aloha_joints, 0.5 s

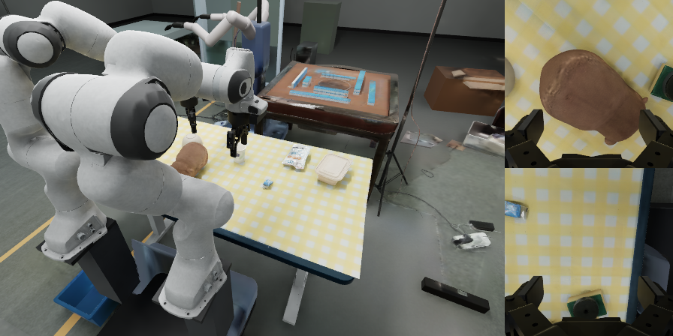R joints 0 -40 -1 -155 0 112 44, 321 -255 292, -5 2 -100, -100 0 5, 85. L joints -3 0 -21 -127 -1 127 -16, 482 40 234, -1 -1 -100, -79 -62 2, 85. Camera -395 -589 825, 73 29 -62, 37 -93 0
[-0.048, 0.005, -0.358, -2.221, -0.017, 2.223, -0.277, 1.00, -0.006, -0.689, -0.017, -2.699, 0.007, 1.962, 0.766, 1.00]

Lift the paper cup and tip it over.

[-0.212, 0.479, -0.332, -1.743, 0.180, 2.188, -0.776, 1.00, -0.006, -0.689, -0.017, -2.699, 0.007, 1.962, 0.766, 1.00]
